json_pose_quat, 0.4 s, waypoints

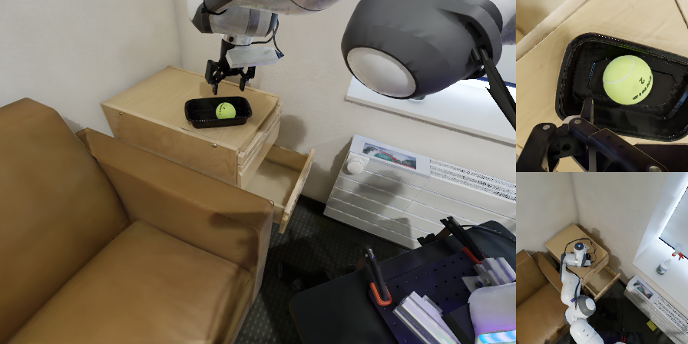R 769 256 122, 17 10 -98, -18 98 7, 88. Camera 59 438 504, 65 -28 -71, -34 -94 6
{"arm": {"position": [0.769, 0.256, 0.122], "rotation": [0.088, -0.087, 0.991, 0.044], "gripper": 0.088}}

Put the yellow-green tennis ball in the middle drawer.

{"arm": {"position": [0.787, 0.266, 0.030], "rotation": [0.091, -0.088, 0.991, 0.043]}}
